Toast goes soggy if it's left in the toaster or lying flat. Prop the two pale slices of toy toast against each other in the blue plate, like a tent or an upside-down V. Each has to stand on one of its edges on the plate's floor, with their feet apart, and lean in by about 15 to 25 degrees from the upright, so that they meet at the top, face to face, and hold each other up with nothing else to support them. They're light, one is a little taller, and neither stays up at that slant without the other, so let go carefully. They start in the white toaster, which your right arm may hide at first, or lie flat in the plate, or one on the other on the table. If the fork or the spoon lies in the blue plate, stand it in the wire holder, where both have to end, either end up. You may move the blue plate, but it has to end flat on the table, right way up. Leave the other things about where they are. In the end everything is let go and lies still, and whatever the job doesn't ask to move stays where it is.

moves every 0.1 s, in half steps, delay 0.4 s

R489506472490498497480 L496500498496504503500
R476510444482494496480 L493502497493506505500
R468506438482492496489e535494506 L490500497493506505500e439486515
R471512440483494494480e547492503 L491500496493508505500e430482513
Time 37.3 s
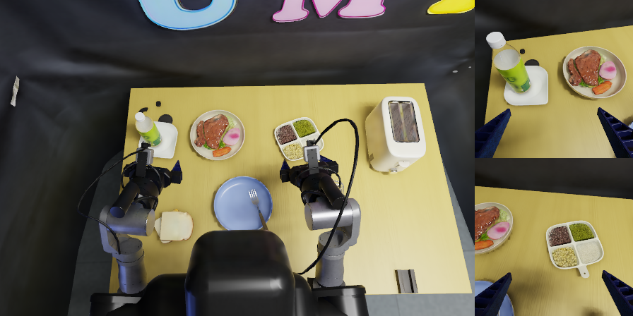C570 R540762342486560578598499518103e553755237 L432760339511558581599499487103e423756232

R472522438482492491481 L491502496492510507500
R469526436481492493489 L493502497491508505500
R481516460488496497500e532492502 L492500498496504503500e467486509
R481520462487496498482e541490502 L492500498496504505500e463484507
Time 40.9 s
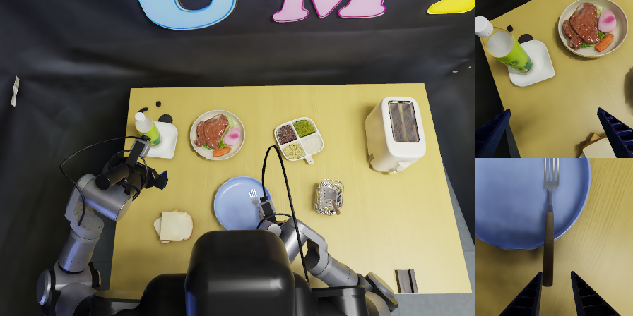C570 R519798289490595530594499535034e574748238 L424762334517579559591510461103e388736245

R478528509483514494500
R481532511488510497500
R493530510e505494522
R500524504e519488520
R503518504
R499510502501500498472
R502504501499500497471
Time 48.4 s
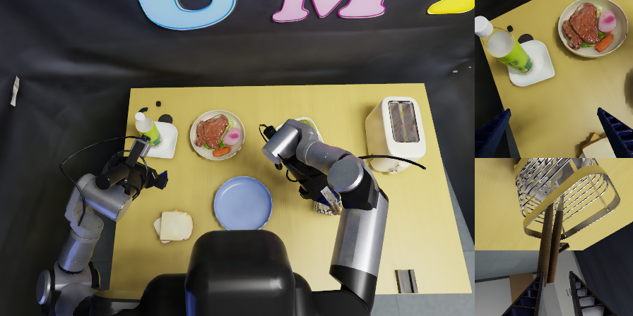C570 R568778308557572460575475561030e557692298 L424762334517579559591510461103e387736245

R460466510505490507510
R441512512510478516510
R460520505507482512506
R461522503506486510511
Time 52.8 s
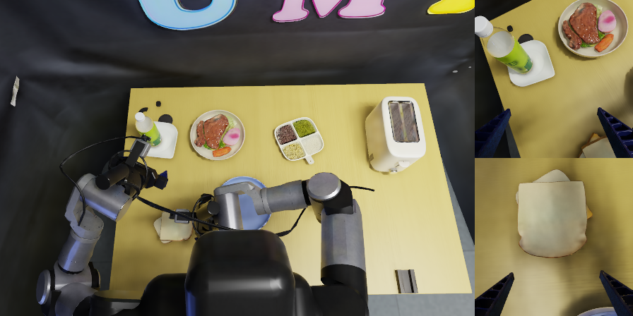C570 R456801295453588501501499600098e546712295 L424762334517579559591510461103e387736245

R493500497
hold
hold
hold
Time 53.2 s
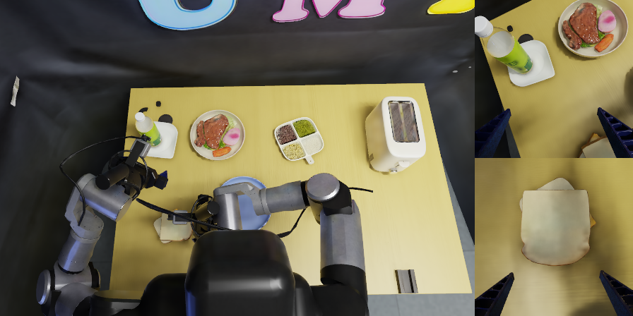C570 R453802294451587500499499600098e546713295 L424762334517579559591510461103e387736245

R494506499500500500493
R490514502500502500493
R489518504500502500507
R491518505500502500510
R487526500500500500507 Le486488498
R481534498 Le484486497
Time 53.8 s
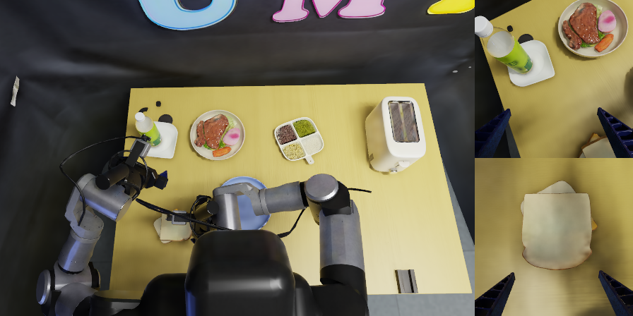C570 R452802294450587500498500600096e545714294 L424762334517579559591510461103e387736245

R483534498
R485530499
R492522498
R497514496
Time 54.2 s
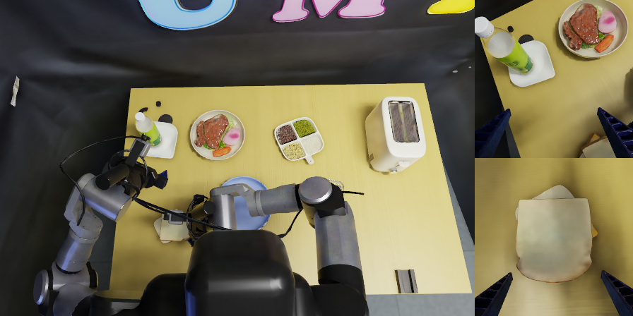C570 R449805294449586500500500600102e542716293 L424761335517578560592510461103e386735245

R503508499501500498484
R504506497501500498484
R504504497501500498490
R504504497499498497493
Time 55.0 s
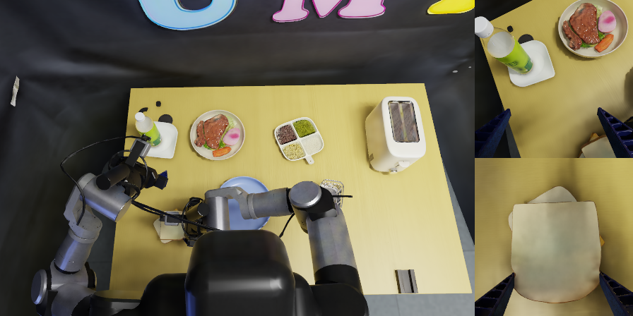C570 R445811295449586501500499600093e537719291 L424761335517579560591510461103e386734245

hold
hold
hold
hold
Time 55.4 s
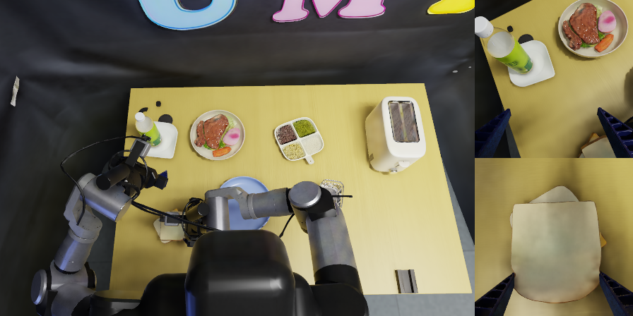C570 R445811294449586500499499600093e537719291 L424761335517579560591510461103e385734245

R502500501
R506472501 Le490490497
R510444503 Le487488498
R523440509490514497490
R535452510482526496490
R549464517481530493490e547494503 L502508492497504501500
R550464515480530495490e549496499 L502516486494506504500
R551468513478532494490 L504522482492508507500
R550470515480530495490 L506526478489510508500
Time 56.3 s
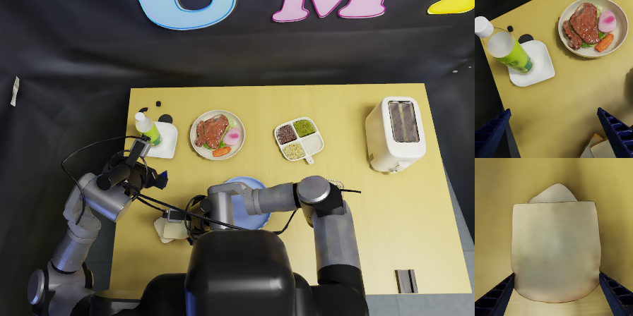C570 R449804294452588499503503600092e541715294 L424761335517579560591510461103e384732245

R547470518480530495490 L506524478490510506500
R547472518480530495490 L504524478490508506500
R542472518481530493490 L504526478490508506500
R543474516481532493490 L505526476490510506500e485482504
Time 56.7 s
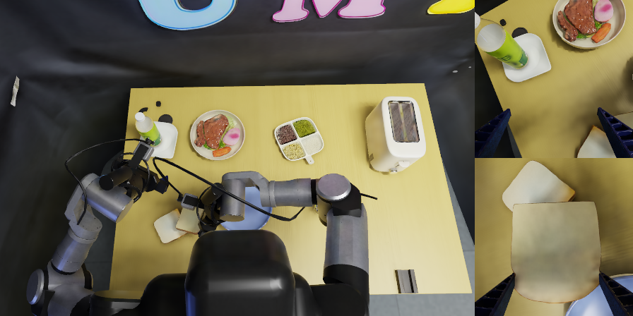C570 R463799297458590495529519594092e552713294 L425765331517582555589511456103e384732244

R540476519480532495490e528498493 L504524478489510508500e484478506
R538478518480530495490e526502492 L505524480491510509500
R533480518479532492490 L506524478490510506500
R531480519481532493490 L504524478490510506500
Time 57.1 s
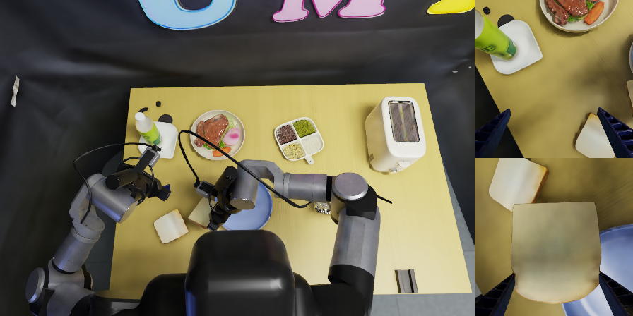C570 R474794299462592490551530581092e559710294 L426771326517586548586511449103e384732245

R527480522481532493490 L503524479490510506500
R528482520481530493490 L504524478490510506500e490482511
R525484521481530493490 L504524478489508508500e489480513
R524484520481532493490 L503524479491508509500
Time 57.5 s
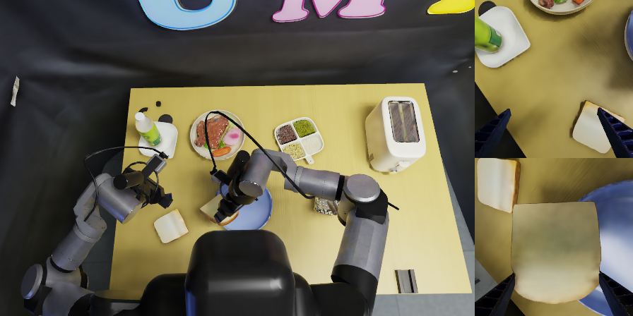C570 R483791302464592483569538562092e564709293 L428776322516590540581512442103e382729246

R524486520481532493490 L503524479492510507500
R524486520481532493490 L501524479490510506500
R522486519479532492490 L501524479489508508500
R520486518478532494490e502508496 L506526478490508506500e497486516
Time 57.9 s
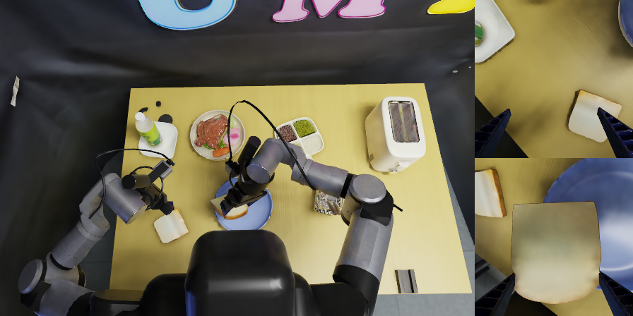C570 R490789304466591477583541539092e566708293 L429781317514594533576511436103e381728247

R517488519481532493490e500510496 L505526480490510506500e494482517
R512490517480532495490 L501524479489510508500
R508490515480530495490 L501524479492510507500
R509494518479532492490 L504524478492510507500
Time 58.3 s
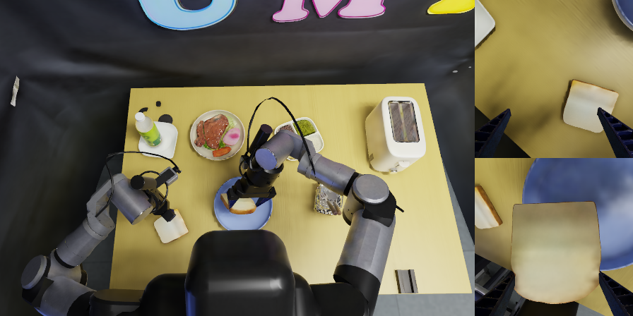C570 R496787307466589470591539512092e567708292 L430786312511596525571510430103e382728249

R505494518479532492490 L501526479489508508500
R502494519481530493504 L503524479489508508500e501488521
R498494517481530493490 L501526479492508507500e499486520
R497496516481532493493 L502528477492510507500
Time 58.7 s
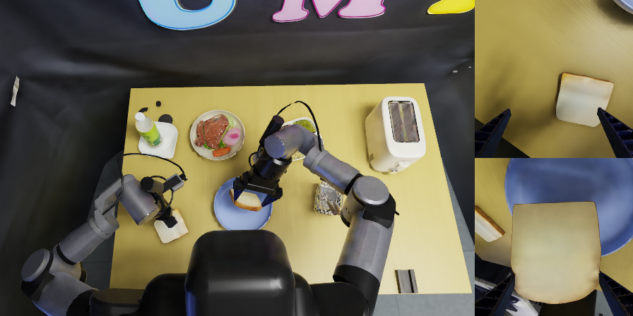C570 R500786309464586465593533485092e567709292 L431791307508598518565508424103e382727252

R494496517481532493493 L502528477490510506500
R492498516481530493493 L503524479490508506500
R490498515481528493490 L500520482492508507500
R490498515485524495490 L500518487492508507500e504486524
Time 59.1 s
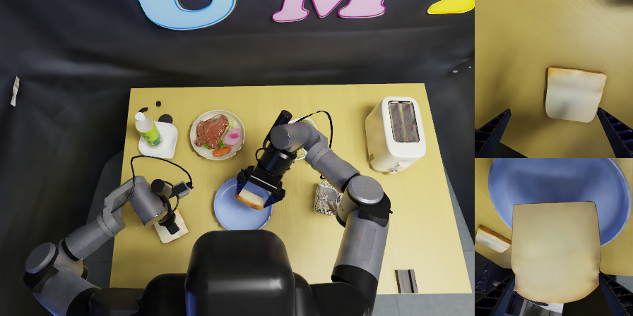C570 R501786311461583460589523460092e564710293 L432797302504599510559506420103e384726254

R491498514488520497490 L498514490493504505500e500482524
R490498511490516497490 L496510494496504505500
R491496509492512498490 L499510493
R491496509494512499490 L499508493498502504500
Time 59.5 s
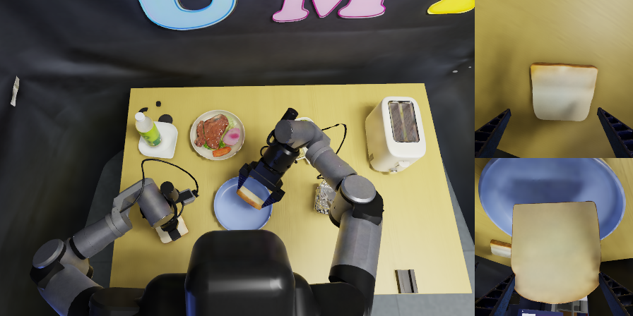C570 R501787313457580457580511442092e560712293 L433801298501600504554503416103e386728256

R491496509494512499490 L498508495496502503500e500488513
R489496508494512499490 L498510495496504503500e500484518
R490496506496510500490 L495506497
R493496505497504501504 L496502498
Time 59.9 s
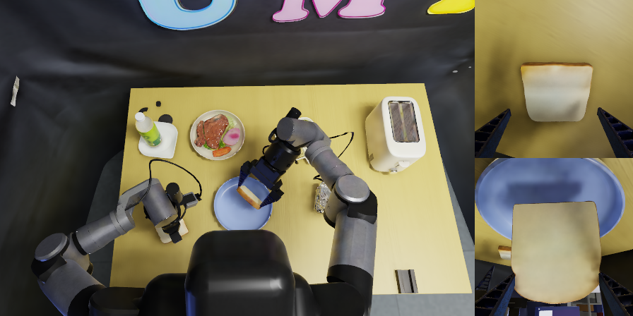C570 R500788315455577456572503431092e557713293 L434804296498600500551501414103e387726259

R494496504 L496500503
R493494505502500501490 L496500503
R493494505 L496500503
R494494504 L497500501
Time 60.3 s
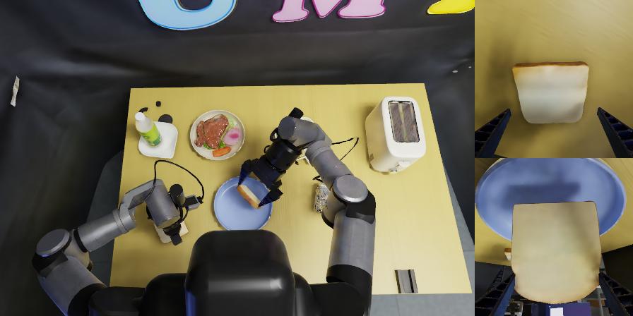C570 R500788315453576456568499426092e556713293 L434806294496600498549500413103e387725261

R496496503
hold
hold
hold
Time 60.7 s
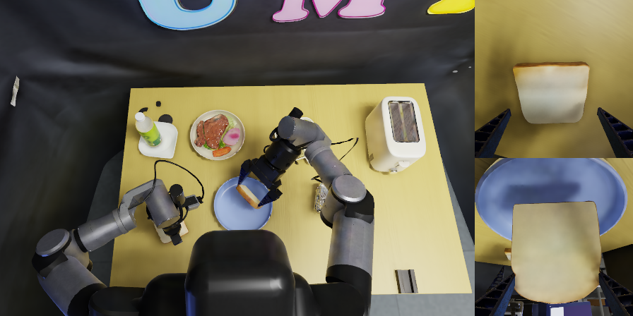C570 R499788316453576455567499426092e555713293 L434806295496600498549500413103e387725261

L499518502499498502500
L497536501
L498538499
L497534496
L499528497
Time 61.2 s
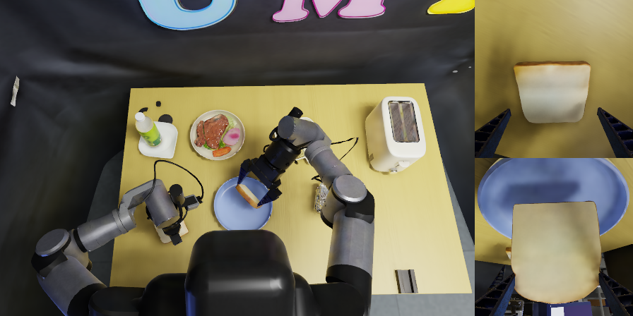C570 R499787316452576456567499426092e556713293 L434806295496600498549500413103e387725261

L497524496
L499514497500498500483
L499508497500498500483
L499504497500500500490
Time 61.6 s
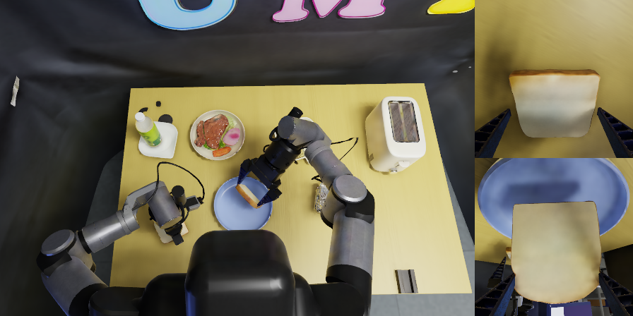C570 R499787316452576456567499426092e556713293 L434813295496600498550500413103e389728261

L499502497498500499495
L501502498498500499495
L501502498500500500495
L499502497500500500504
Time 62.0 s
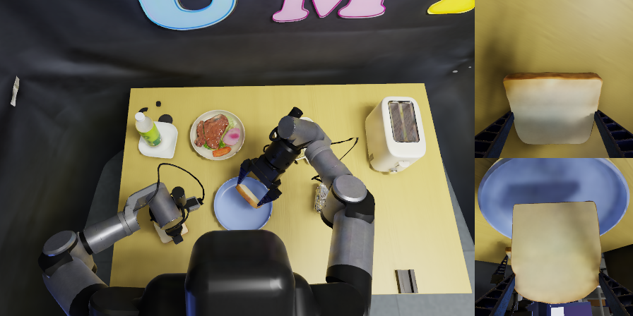C570 R499787316452576456567499426092e556713293 L433815295496600498550500414092e389728260

hold
hold
hold
hold
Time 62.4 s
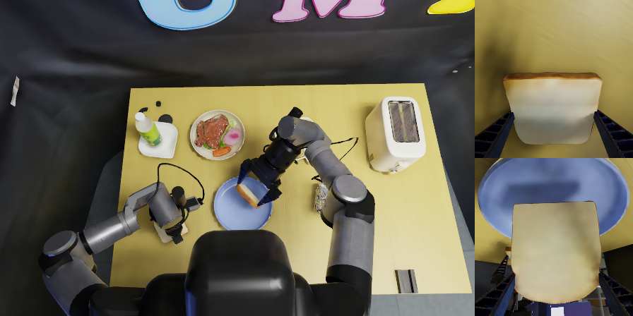C570 R499787316452576456567499426092e556713293 L433815295496600498550500414092e389728260

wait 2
L503474499
L504448500
L530436512506500487500
L552440516512500475500
L565446513516498468500
L567450512516498466500
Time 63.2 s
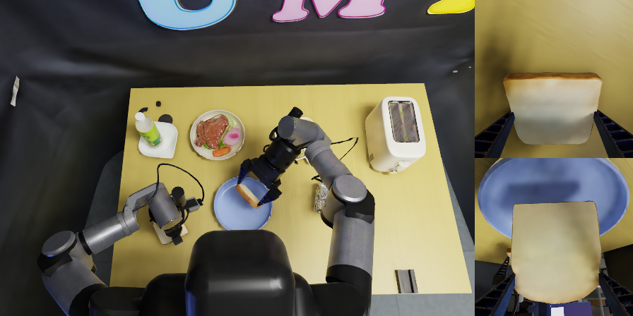C570 R499787316452576456567499426092e556713293 L433812294496600497551499414091e389728260

L567456512516498466500
L565460513517496468500
L539476507511498481500
L538478509511498481500
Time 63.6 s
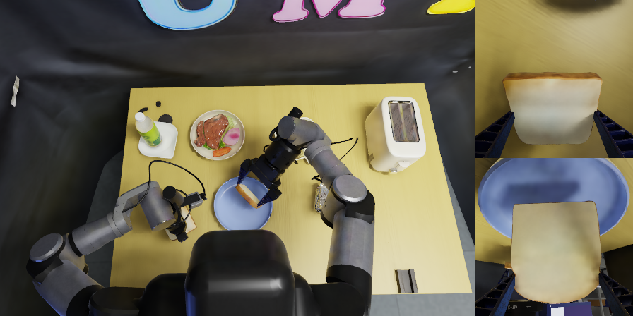C570 R499787316452576456567499426092e556713293 L444801297514599505551498414091e385725258

R500500500500500500504 L553474514515496474500
R500500500500500500490 L562474514519496469500
R500500500500500500493 L560480513519494469500
R500500500500500500493 L557482510519494469500
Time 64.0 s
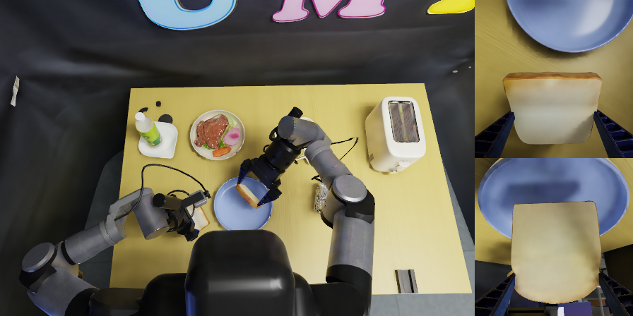C570 R499787316452576456567499426092e556713293 L455795299532593515552496415091e382725252

R500500500500500500493 L557482512521494470500
L554486513521492470500
L552488512521492470500
L545500513522490473500
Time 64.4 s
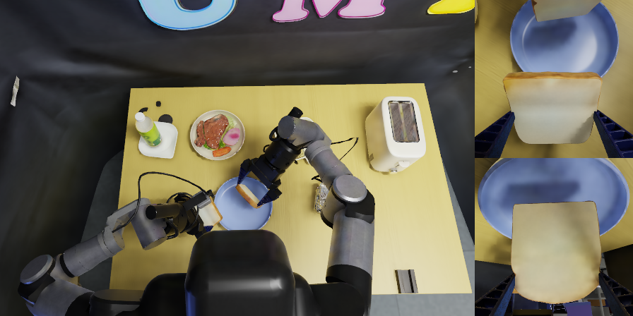C570 R499787316452576456567499426092e556713293 L467790302550582529555496416091e381728245

L543508512521490475500
L523510502510494485500
L518514504509494486500
L522514510516494485500
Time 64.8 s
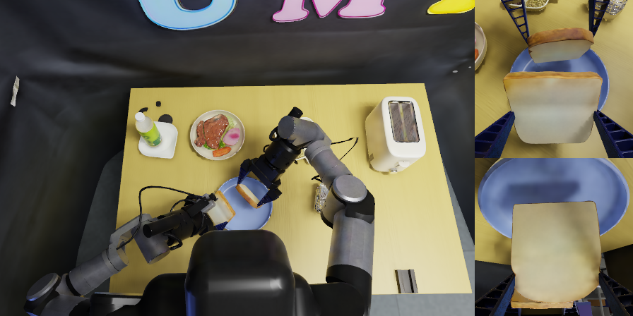C570 R499787316452576456567499426092e556713293 L479787305564563544558498419091e384735234

L521522501513494486500
L511514501506496492500
L508510502505496494500
L511508505508496493500
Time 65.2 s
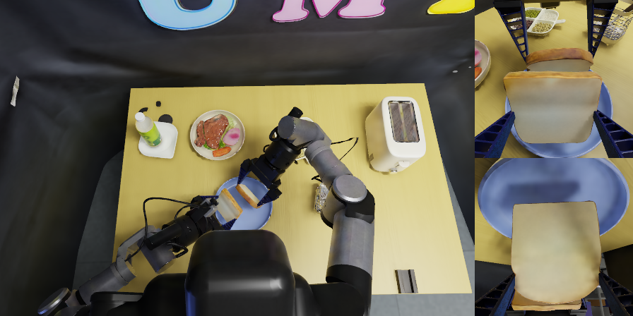C570 R499787316452576456567499426092e556713293 L484788307569550553562498421091e388740226

L511512501508496493500
L508510502507496495500
L508510502505496494500
L510510503505498494500
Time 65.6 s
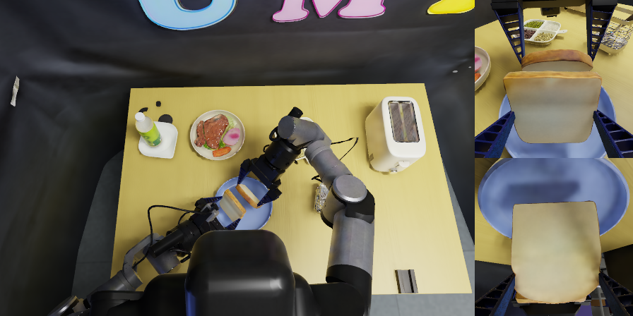C570 R499787316452576456567499426092e556713293 L488791308570540559565499424091e393744221

L508510502506498496500
L504504502
hold
hold
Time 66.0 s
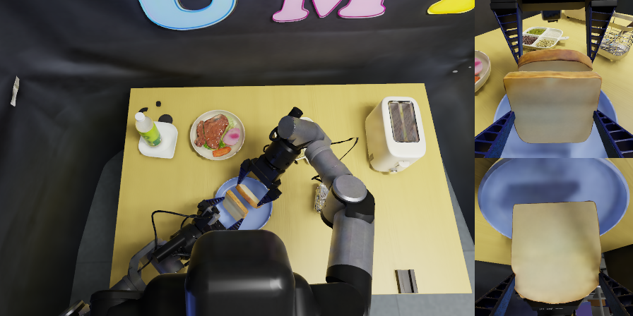C570 R499787316452576456567499426092e556713293 L489792308570534563567499425091e396745219

hold
R497514501501502498490 L500514504
R497526501500502496490 L502524505
R497526496 L505524504499500502500
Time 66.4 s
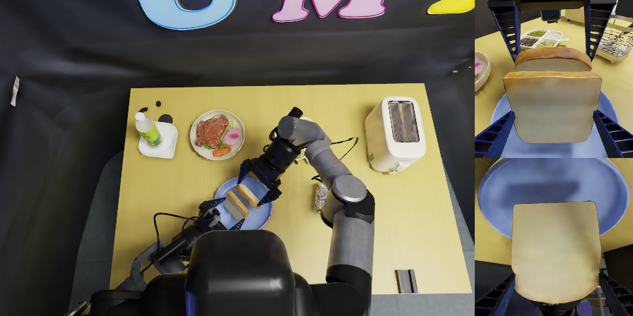C570 R499787316452576456567499426092e556713293 L490793308570531564567500426091e398746218

R500524496500500496490 L505518504
R501520498 L505516504499500502500
R500518496500500496504 L505514504
R502516496 L505510503
R500512496501500498490 L503508504
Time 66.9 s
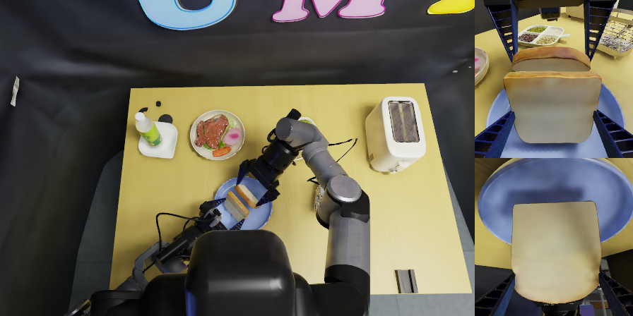C570 R498791317453577457566499425092e553714293 L490798309570532564567500426091e399747219

R500512496 L503508504499500502500
R501514494501500498490 L503508504
R501514494 L503508504498500504500
R503510495499498497504 L501504503
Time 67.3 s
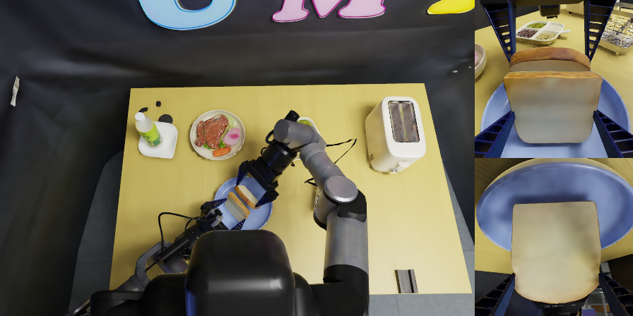C570 R498794317454578458566498425092e551715293 L491801309570533564568500426091e400748220

R504506495
R502504496499500497490
R502502496
R504504497 L498498504500500500514
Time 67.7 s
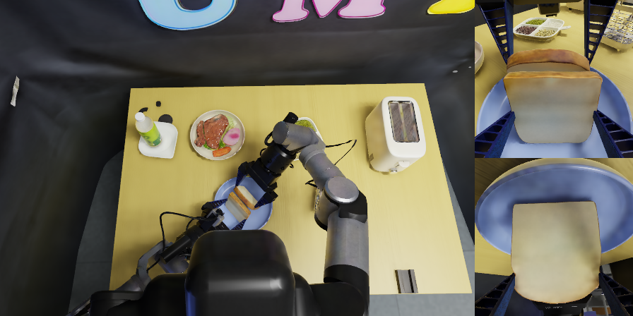C570 R497795316454579459566498425092e552716293 L491802309569534564568501426091e401749221

R504504497 L499498502500500500514
R501502498500500500504 L499500502500500500509
R499500497500500500490
R500500500500500500493
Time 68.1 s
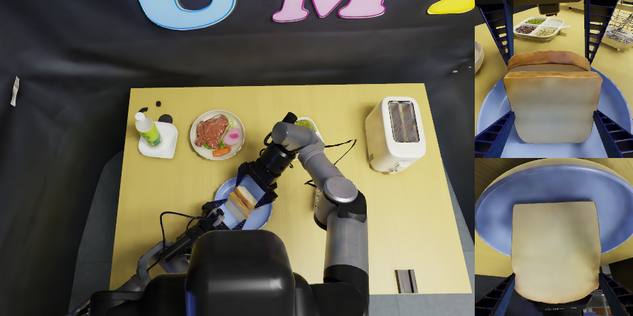C570 R497796316455579458566498425092e552716293 L492802309569534564568501426092e401749221

R500500500500500500493
R500500500500500500493
hold
hold
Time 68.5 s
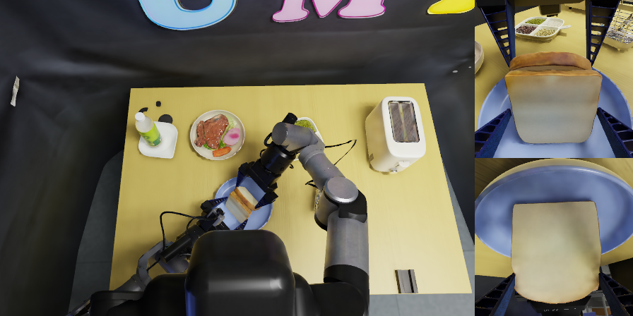C570 R497796316455579458566497425092e552716293 L492802309569535564567501426103e401749221

hold
R500500500500500500514
R500500500500500500512
R500500500500500500508
hold
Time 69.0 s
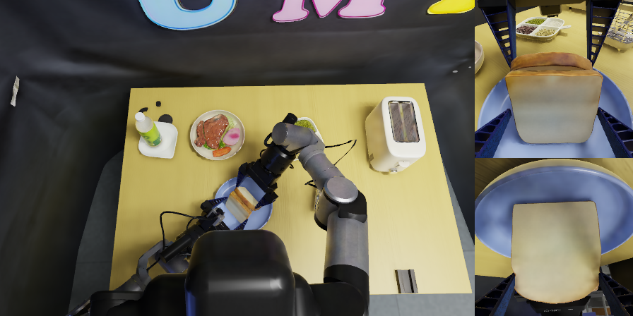C570 R498796316455579458566497425092e552716293 L491802309569535564568501426103e401749221

hold
hold
hold
hold
